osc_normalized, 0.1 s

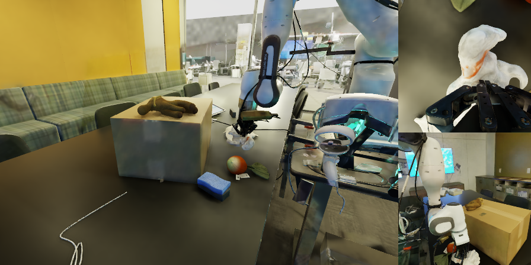R 434 -10 92, 7 -8 -99, 79 62 0, 0. Camera 185 887 483, 46 -81 -37, -87 -50 0

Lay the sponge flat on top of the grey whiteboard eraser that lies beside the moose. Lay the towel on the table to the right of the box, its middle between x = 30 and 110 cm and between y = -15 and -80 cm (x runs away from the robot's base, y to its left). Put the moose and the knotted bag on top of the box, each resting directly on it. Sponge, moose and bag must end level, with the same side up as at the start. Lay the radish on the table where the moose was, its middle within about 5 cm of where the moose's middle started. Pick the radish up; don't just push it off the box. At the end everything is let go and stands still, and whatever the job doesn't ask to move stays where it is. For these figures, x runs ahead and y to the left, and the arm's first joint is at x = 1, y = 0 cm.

[0.000, 0.000, 0.000, 0.000, 0.000, 0.000, 1.00]
